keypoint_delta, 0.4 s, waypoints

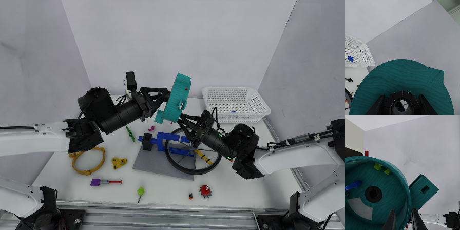R 40 367 396, -84 -26 48, -31 95 -1, 21. L -23 289 420, 82 -14 56, 18 -86 -48, 35. Camera 666, 2 66 75, 100 -2 0

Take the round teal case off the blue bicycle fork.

R504502500497507501501499500 L499499500493529518506468484
